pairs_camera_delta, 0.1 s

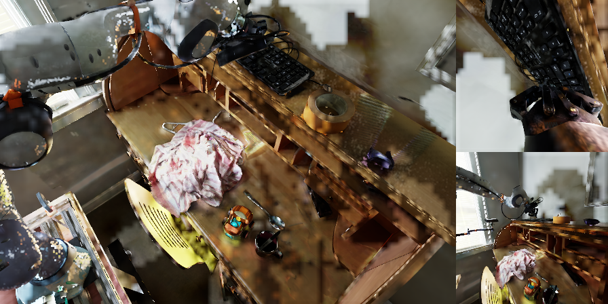R 86 -336 838, 48 -3 88, -86 20 47, 0. Camera 978, 0 -56 -83

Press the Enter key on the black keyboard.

position x=-6 y=+7 z=-10 rotation rx=+0.5 ry=-0.3 rz=-0.6 grip=-1
